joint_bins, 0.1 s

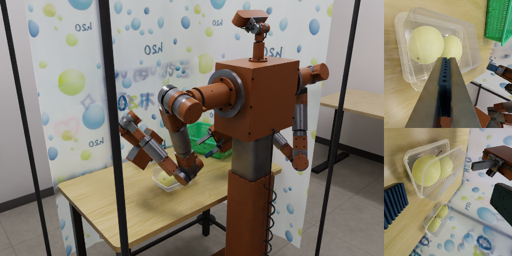R joints -112 111 -128 139 12 -85 34, 300 -8 167, 33 82 -47, 0 50 86, 87. L joints -103 -112 78 -130 -28 135 -18, 355 208 150, 9 -68 -72, 5 -72 69, 0. Camera -779 960 802, 72 -60 -34, -64 -77 0

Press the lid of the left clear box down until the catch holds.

128 128 128 128 128 128 128 255 134 123 127 126 128 120 130 0
